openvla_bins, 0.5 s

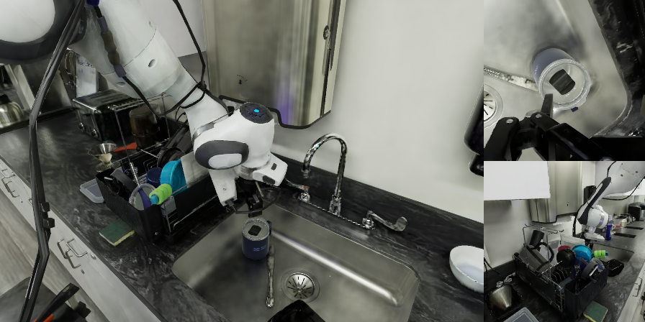R 14 126 825, -5 66 75, -34 -71 61, 84. Camera 606, -3 -86 -51

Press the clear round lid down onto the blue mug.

128 128 127 128 128 128 255
